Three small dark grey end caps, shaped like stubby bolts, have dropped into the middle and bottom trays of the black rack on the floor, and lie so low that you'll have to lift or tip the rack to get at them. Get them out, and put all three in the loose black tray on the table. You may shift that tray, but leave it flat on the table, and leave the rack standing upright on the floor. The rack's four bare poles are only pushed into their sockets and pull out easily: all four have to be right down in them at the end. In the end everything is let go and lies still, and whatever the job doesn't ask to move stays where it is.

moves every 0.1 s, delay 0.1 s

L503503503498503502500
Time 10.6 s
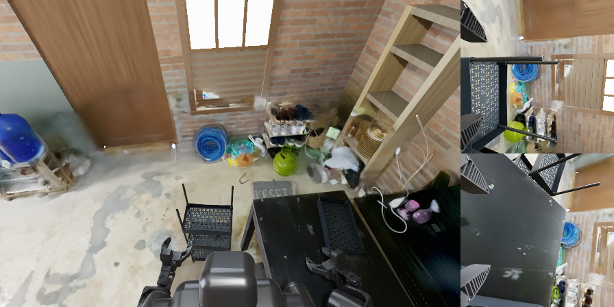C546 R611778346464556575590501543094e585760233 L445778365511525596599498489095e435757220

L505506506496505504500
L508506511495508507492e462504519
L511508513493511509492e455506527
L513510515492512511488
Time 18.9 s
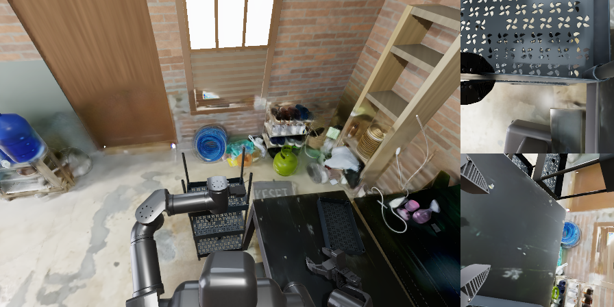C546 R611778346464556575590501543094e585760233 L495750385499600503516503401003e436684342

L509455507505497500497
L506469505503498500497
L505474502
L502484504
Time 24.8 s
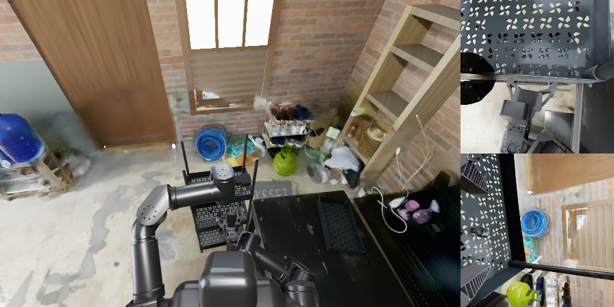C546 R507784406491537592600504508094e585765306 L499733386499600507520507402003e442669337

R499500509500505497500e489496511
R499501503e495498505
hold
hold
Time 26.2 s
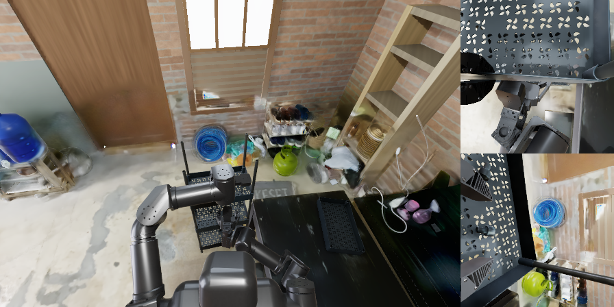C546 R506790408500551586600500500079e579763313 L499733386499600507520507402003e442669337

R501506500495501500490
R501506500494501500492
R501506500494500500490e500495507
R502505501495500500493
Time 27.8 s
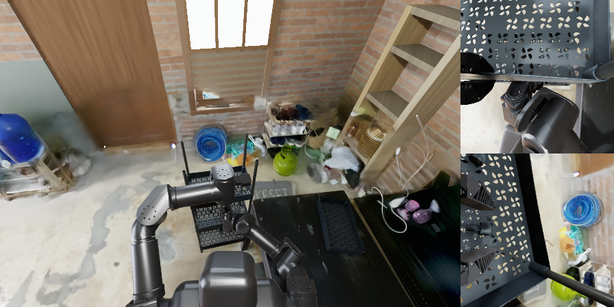C546 R507799416500572570600500499056e574756324 L499733386499600507520507402003e442669337

R499499502500500500460
R500499501500500500460
R499499500500500500471
R499500500500500500481
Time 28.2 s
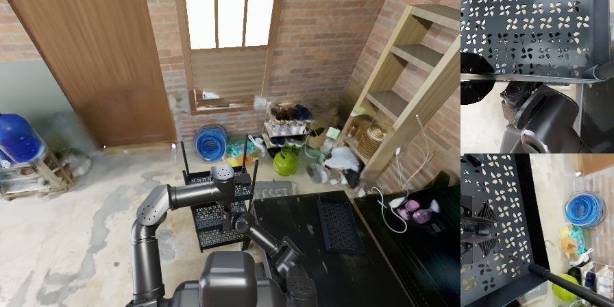C546 R507799417501573568600499499020e573755325 L499733386499600507520507402003e442669337

R500500500500500501481
R500500500500500500481
R500497495502500500490
R500495489504500500490
R500498491
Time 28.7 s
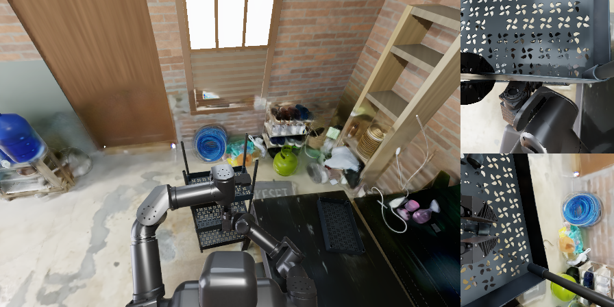C546 R507798416501571570600500499020e574755325 L499733386499600507520507402003e442669337

R499499490502499500490e510500498
R501495489504500500490e512501496
R500496489504499500490
R499495488504499500490
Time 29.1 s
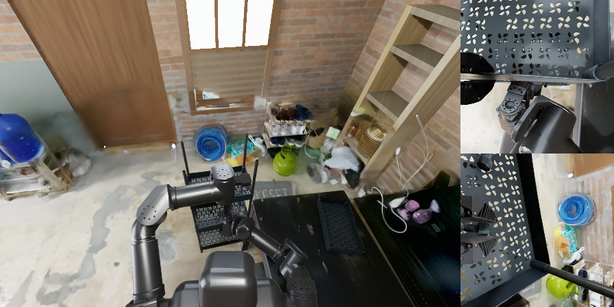C546 R507796412501568574600500499020e578756322 L499733386499600507520507402003e442669337

R500494487505500500490
R498494489504500501490
R499494490505499500490
R500490492507500500490
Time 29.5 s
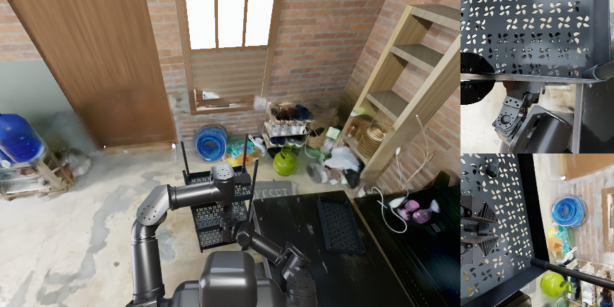C546 R507793408500562578600500499020e580758319 L499733386499600507520507402003e442669337

R499492491505500500490
R499492492505499500490
R500489493507500500490
R499491493506500500490
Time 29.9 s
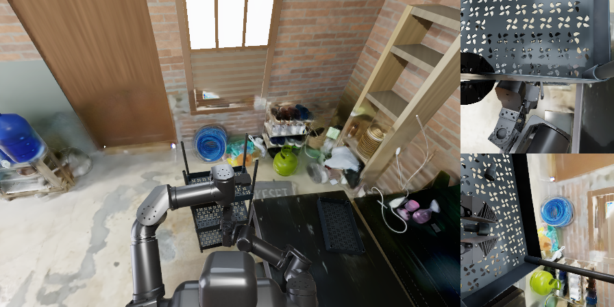C546 R507788406501554584600500499020e582759317 L499733386499600507520507402003e442669337

R499491492506499500490
R501489493507500500490
R499492493505500500490
R498497495
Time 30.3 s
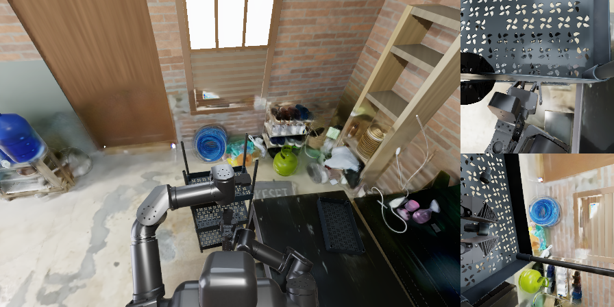C546 R507784404501546589600500499020e584760315 L499733386499600507520507402003e442669337

R500500497e499504494
R501501499e499504495
R499501499
hold
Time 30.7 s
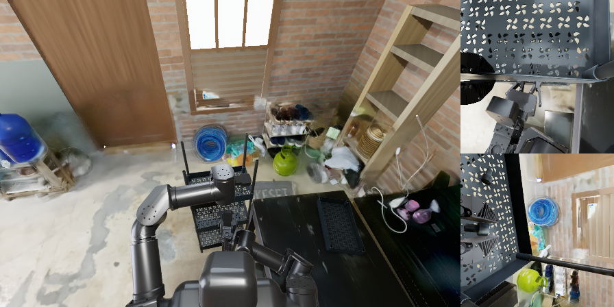C546 R507783403501545589600499499020e584761314 L499733386499600507520507402003e442669337

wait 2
R503499498e506499499
R513493492501498501490e521494497
R526487482501496501490e540487495
R533482472500494500490e552479492
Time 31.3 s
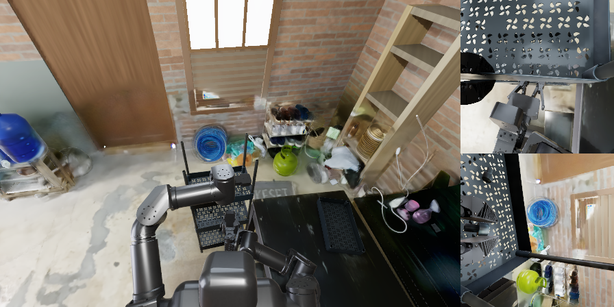C546 R511781400499545589600500501019e590759313 L499733386499600507520507402003e442669337

R536478462499493499490e558471488
R536476453498492499490e559465485
R532478449497492499490e554461482
R526481450496493498490e544462482
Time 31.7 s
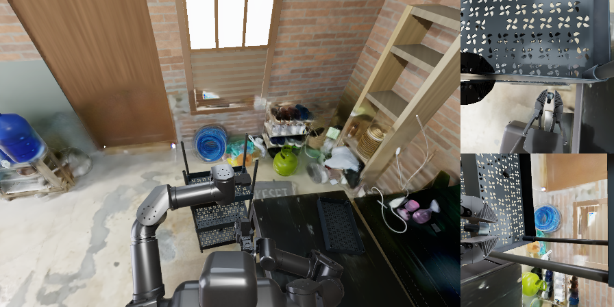C546 R524774386491547588600500510019e610749308 L499733386499600507520507402003e442669337

R519485458496494498490e532468485
R511490473497496499490e519479490
R504496489e507491496
R501499498
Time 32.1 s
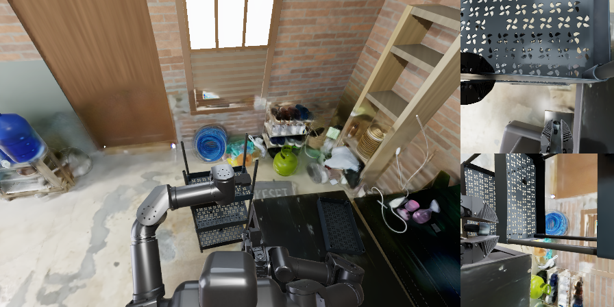C546 R532768369485552584598499518019e624736301 L499733386499600507520507402003e442669337

hold
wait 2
R503501503500501500490e500501500
R510504515501503498490e500500499
R522508532502506496490e501500499
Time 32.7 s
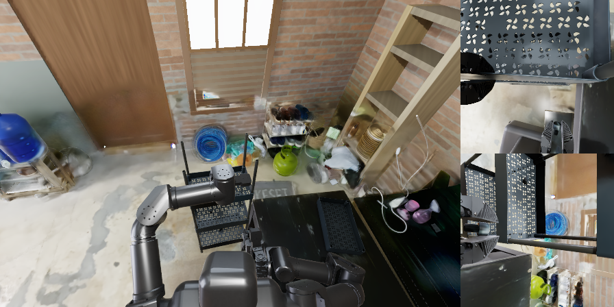C546 R532768369485552584598499518019e624736301 L499733386499600507520507402003e442669337

R536510546502508494490e502499497
R551511556501511493490e503498496
R568511564501514492490e503497496
R583509566500516493490e504497495
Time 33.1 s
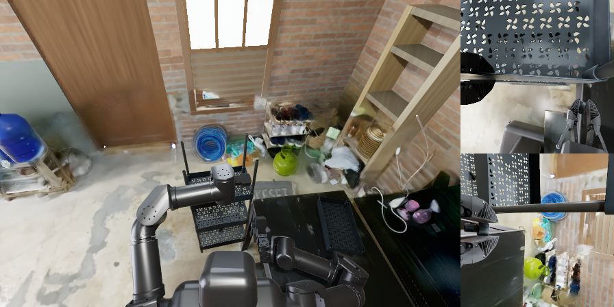C546 R546772385498551586599491508019e625735300 L499733386499600507520507402003e442669337

R598507563498518494490e504497494
R611503556497520496490e505496494
R621501545496522499490e505495493
R626500531496522501490e505495493
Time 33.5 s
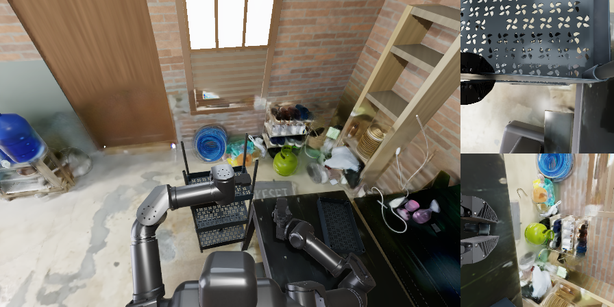C546 R590776412525554580597483481019e627734298 L499733386499600507520507402003e442669337

R624499517496522504490e506495492
R618499502495521507490e505495492
R609499491496519509490e505495492
R596500484498518509490e505495492
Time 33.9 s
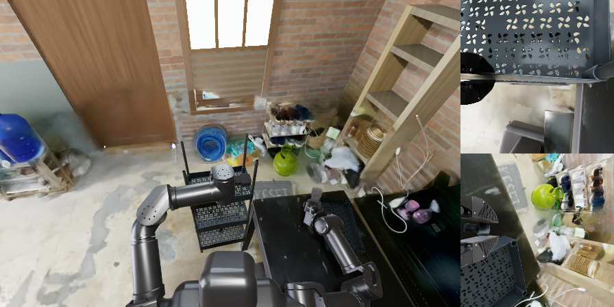C546 R639776416542562567589488455019e629732295 L499733386499600507520507402003e442669337

R579502480499516509490e504496493
R561502479499512509490e503497494
R544502482499509507490e503497496
R526501489500506504490e502498497
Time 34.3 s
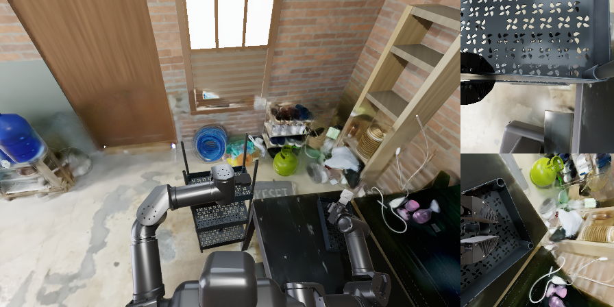C546 R668777408546568557579498439019e630730292 L499733386499600507520507402003e442669337

R510501495e501500498
R502500498
R501500499
hold
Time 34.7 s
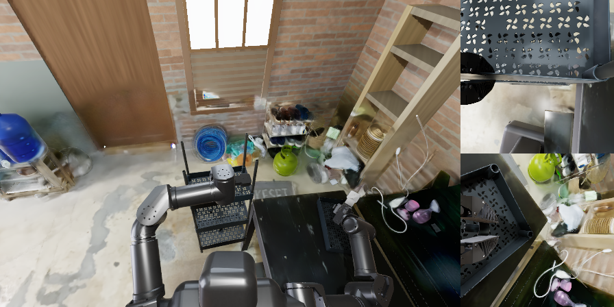C546 R672777406546569556577500436019e631730292 L499733386499600507520507402003e442669337

hold
R500506499
R500512499
R499516498
R499516498499501501490
R499516498
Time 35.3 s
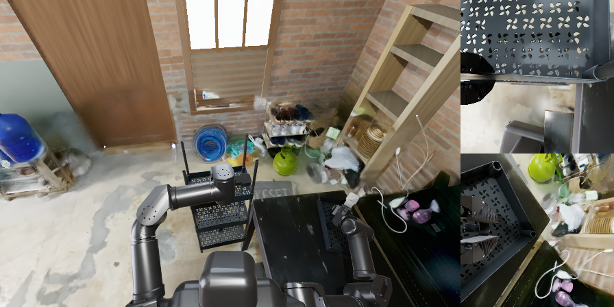C546 R672781405546570555577500436019e630731291 L499733386499600507520507402003e442669337

R499515499
R499515499
R499517498
R500516499499500500490
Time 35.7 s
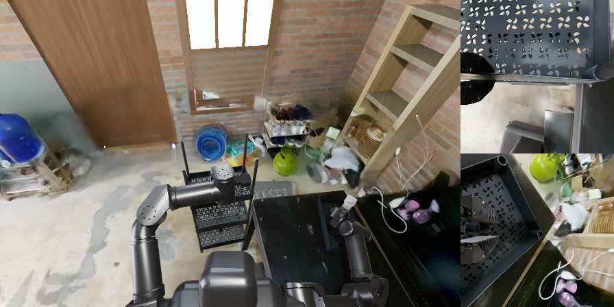C546 R672786405546570555576501435019e629733291 L499733386499600507520507402003e442669337

R500516499
R499514500
R499514500
R499514500
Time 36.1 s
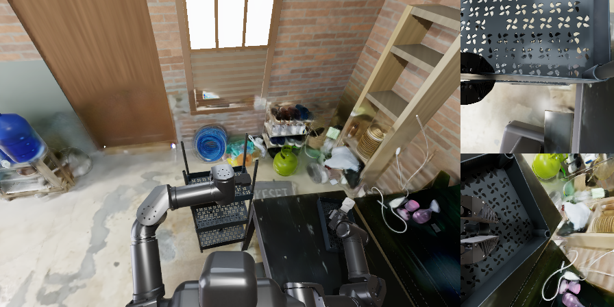C546 R672792405546570554576500435019e628736292 L499733386499600507520507402003e442669337

R500514500
R500511500
R500509500
R500505501500500500525
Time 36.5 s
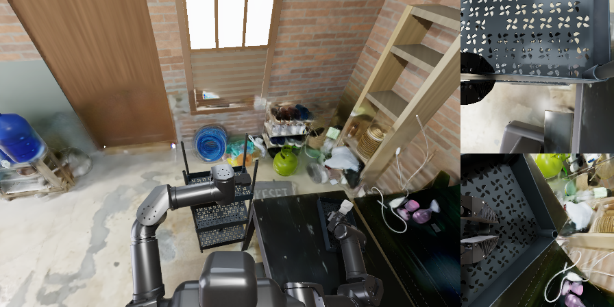C546 R672797405546570554576500435019e627737292 L499733386499600507520507402003e442669337

R499502500499500500525
R499500501500500500521
R500500500500500500509
hold
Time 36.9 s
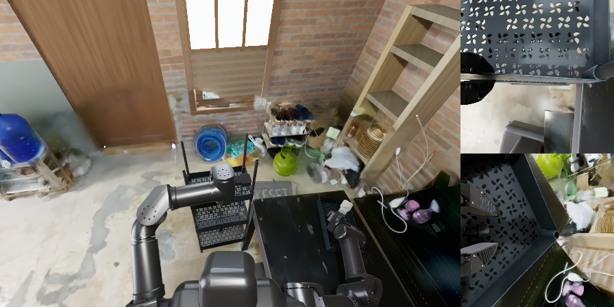C546 R672798405546571554576500435041e626738292 L499733386499600507520507402003e442669337

hold
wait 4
R500495500
R500489500
R501485501
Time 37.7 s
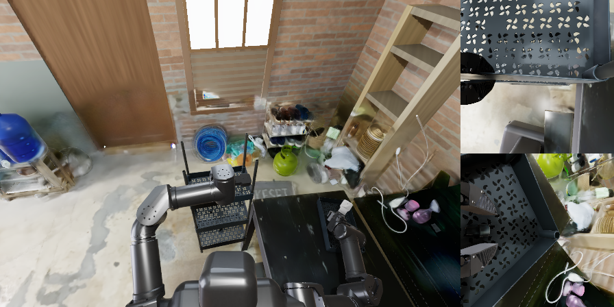C546 R671797405545571554577500436043e627737292 L499733386499600507520507402003e442669337

R502485501
R501485500
R501484500
R501485501
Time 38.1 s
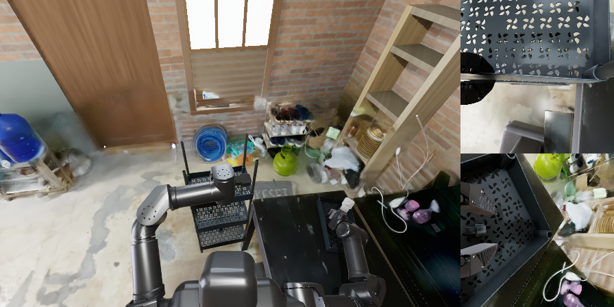C546 R672792405545571554576500436043e628735292 L499733386499600507520507402003e442669337

R501485501
R501484501
R501483501
R501483501
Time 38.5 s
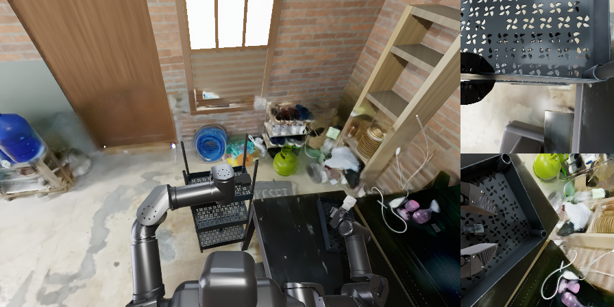C546 R672787405545571554577500436043e629733292 L499733386499600507520507402003e442669337

R501484501
R501484501
R501483502
R501483502
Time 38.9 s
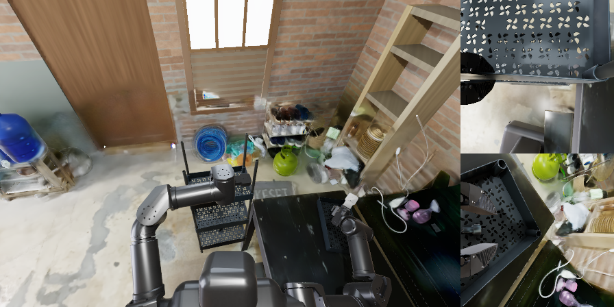C546 R672781404545571554577500436043e630731291 L499733386499600507520507402003e442669337

R501483501
R501483501
R501483501
R501489501
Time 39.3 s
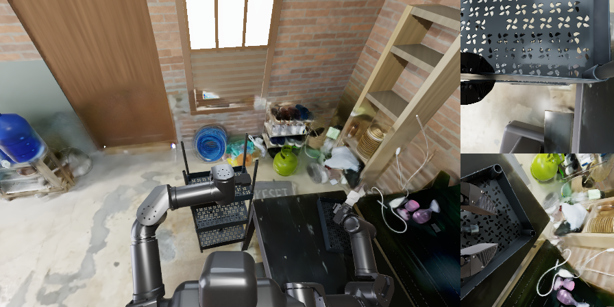C546 R672776404545571554577500436043e631729292 L499733386499600507520507402003e442669337

R501495501
R501498501
R501498501
R500498501
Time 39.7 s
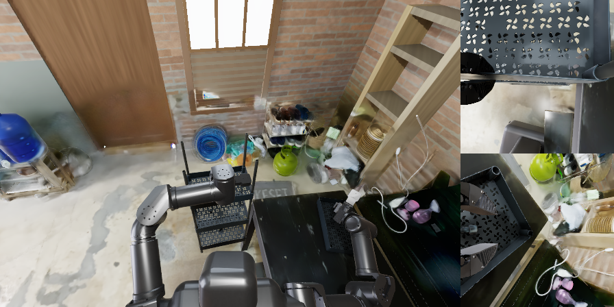C546 R672774405545571554576500436043e631728292 L499733386499600507520507402003e442669337

hold
hold
R496499502500499500500e500500500
R484500507500495498500e500501500
R466501513501490496500e499502500
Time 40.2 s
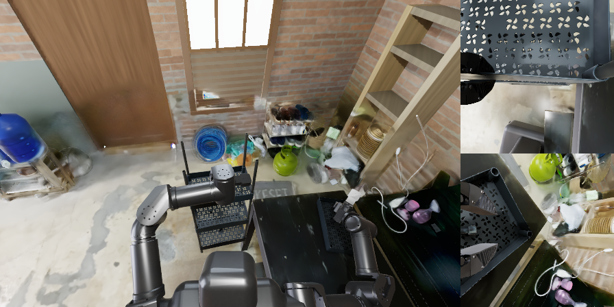C546 R671773406545570555577500437043e631728292 L499733386499600507520507402003e442669337

R447502517501485495500e499503499
R429505517501481494500e499503500
R412508514501477494500e499503499
R397512507501474495500e499504499
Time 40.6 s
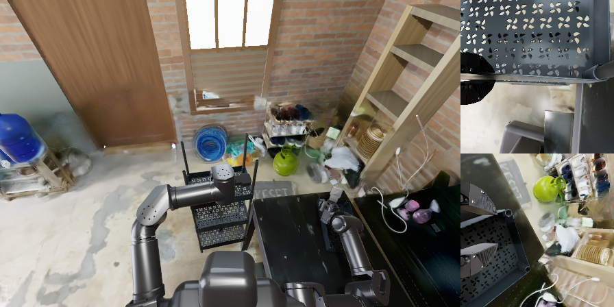C546 R647773413537566566589494456043e631729292 L499733386499600507520507402003e442669337

R385514497502472497500e499504499
R376515484502470499500e499504498
R373515468501469500500e499504498
R374513455500469502500e499505498
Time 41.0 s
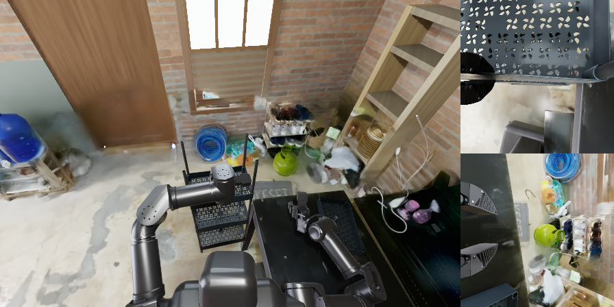C546 R600778412510562578599491494043e630731291 L499733386499600507520507402003e442669337

R379509443500471505500e499504498
R389502436500473507500e499504497
R403498432500475508500e499503497
R420494434499479508500e500503497
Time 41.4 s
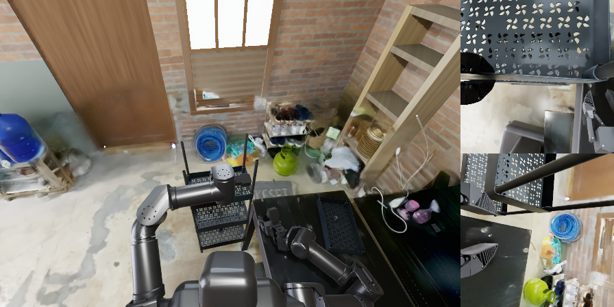C546 R556780394478561576595496530043e630733291 L499733386499600507520507402003e442669337

R438493440498483507500e499503497
R455492455499487506500e500502498
R474496472499492503500e500501499
R490499488500497501500e500500500
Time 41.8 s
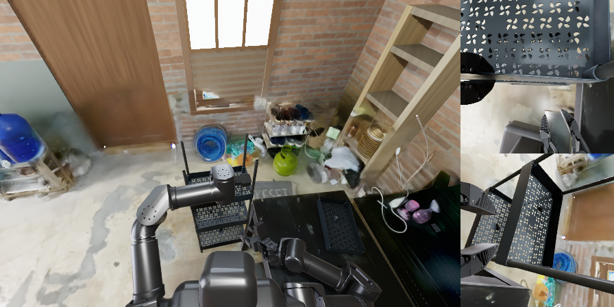C546 R528777371453557567584506554043e629734290 L499733386499600507520507402003e442669337

R498499497
hold
hold
R499501498
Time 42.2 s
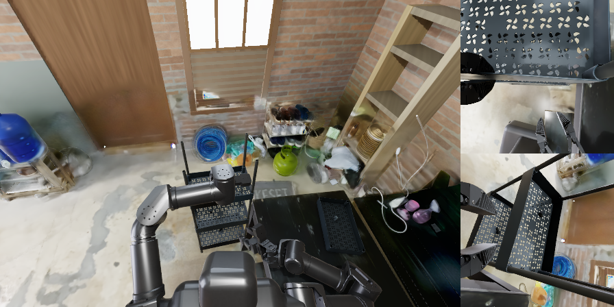C546 R526776369452557567583506555043e629734290 L499733386499600507520507402003e442669337

R499501498
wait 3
R498501505e497504502
R492502518502500502500e491515505
R485502534506501505500e482527508
R478506545507500506500e473535512
R470510549507499506500e463540517
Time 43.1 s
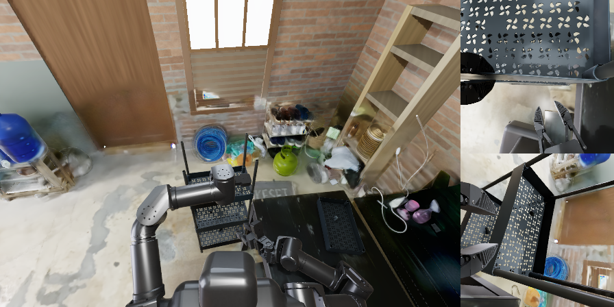C546 R521777379449551569583506556043e623741293 L499733386499600507520507402003e442669337

R462513550507498505500e454540520
R453515544506496503500e448537522
R448516537505495502500e445531523
R445514528504494501500e446523521
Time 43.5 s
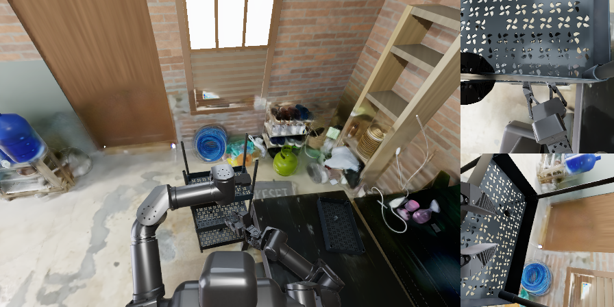C546 R505782398443540572579505561043e605757301 L499733386499600507520507402003e442669337

R448512519503494499500e451516518
R458509512502495498500e461510514
R474505507501497499500e476504509
R490502504e491501504
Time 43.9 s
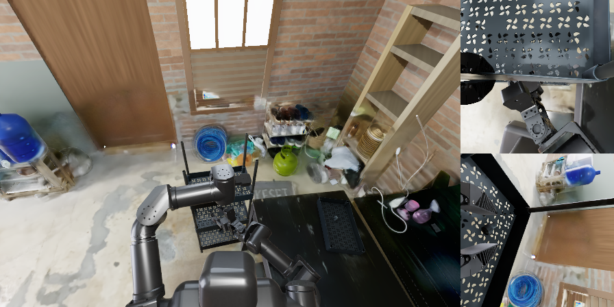C546 R485786405437537568574501567043e588764307 L499733386499600507520507402003e442669337

R499500502
hold
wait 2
R497502504498500498500
R494506507497500497500
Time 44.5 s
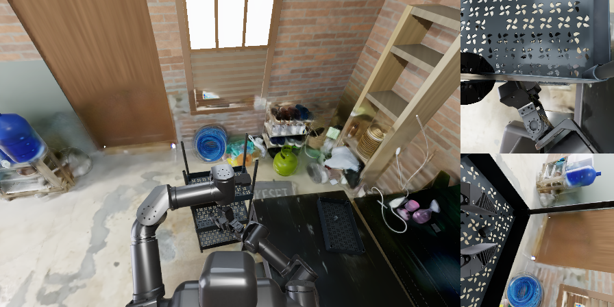C546 R484787406437537568574501568043e586764308 L499733386499600507520507402003e442669337

R492506509497500496506
R492509508496500495506
R492506509496500496507
R493507509496500496505
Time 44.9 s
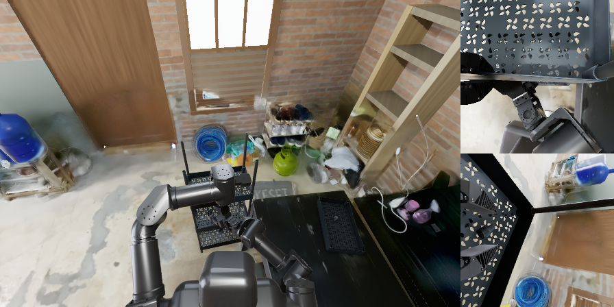C546 R481790409439546565573500568048e581762314 L499733386499600507520507402003e442669337

R494508508496500496505
R493507506496500496500
R495506505496500496500e493490515
R496505505497500496500e495489515
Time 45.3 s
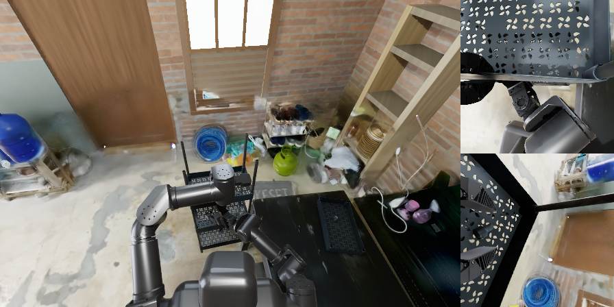C546 R478794412442553562573501568053e576760319 L499733386499600507520507402003e442669337

R500506505497500495500
R499506501496500496500
R499504501497500496500
R501503501497500496500
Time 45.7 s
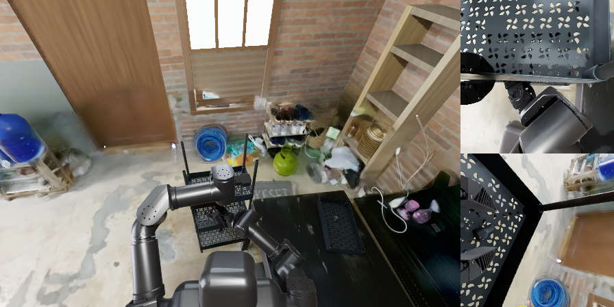C546 R478796413445560558573500569053e573757323 L499733386499600507520507402003e442669337

R501503501497501497500
R501503501497501497500e498490511
R501503501497500497500e500489512
R502503503498500496500
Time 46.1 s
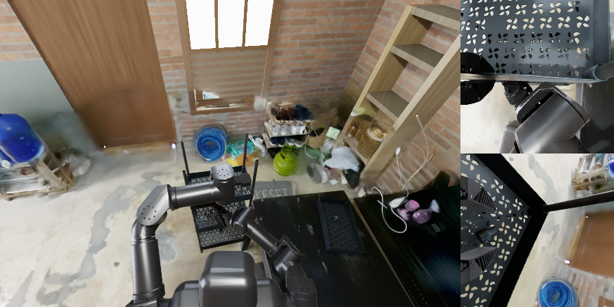C546 R478798412448565555573501568053e572754326 L499733386499600507520507402003e442669337

R501503501498500497500
R500501500
R501501501499500499460
R500501500499500499460e501496504
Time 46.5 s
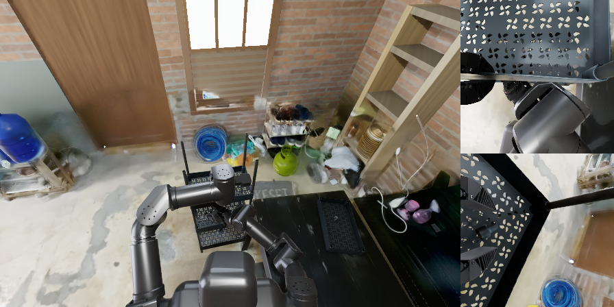C546 R478799413450568554573500568049e571752328 L499733386499600507520507402003e442669337

R499500500500500500460
R501500501500501500474
R502501501500501500478
R500500500500500500478
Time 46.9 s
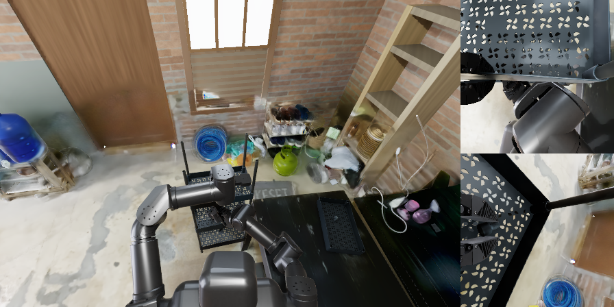C546 R478799413450568554573500568022e571752329 L499733386499600507520507402003e442669337

R500500500500500500478
R502498498501500501490
R503496497503500503490
R504494495504500504490
R504494494504500504490
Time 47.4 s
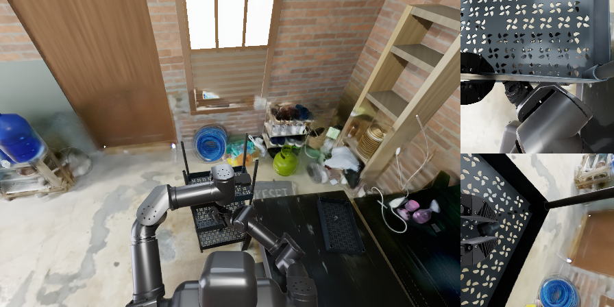C546 R479798412449566555573500568022e573752328 L499733387499600507520507402003e442669337

R504493495504500504490
R505493494504500504490e518502493
R506492493504500505490e520502492
R507492491504500504490
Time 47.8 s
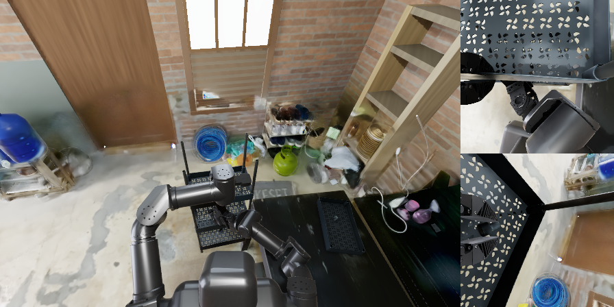C546 R481794410445558560573500568022e580755324 L499733387499600507520507402003e442669337

R506493491504500503490
R506492492504500503490
R507492491503500503490
R508492491503500503490
